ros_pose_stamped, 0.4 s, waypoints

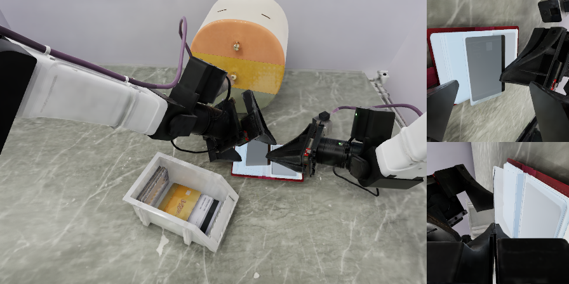R 357 -159 47, 44 86 -26, -5 -27 -96, 1. L 363 -114 62, 36 -72 -59, -12 -66 74, 91. Camera -14 -20 501, 66 -1 -75, 1 -100 3
right_pose: {position: {x: 0.3569, y: -0.1590, z: 0.0466}, orientation: {x: -0.780, y: 0.155, z: -0.165, w: 0.584}}
right_gripper: {position: 0.0012}
left_pose: {position: {x: 0.3625, y: -0.1135, z: 0.0619}, orientation: {x: 0.890, y: 0.023, z: 0.193, w: 0.412}}
left_gripper: {position: 0.0910}

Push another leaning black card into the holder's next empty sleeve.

right_pose: {position: {x: 0.3559, y: -0.1590, z: 0.0455}, orientation: {x: -0.780, y: 0.158, z: -0.161, w: 0.583}}
right_gripper: {position: 0.0000}
left_pose: {position: {x: 0.3660, y: -0.1339, z: 0.0682}, orientation: {x: 0.884, y: 0.009, z: 0.201, w: 0.422}}
left_gripper: {position: 0.0916}
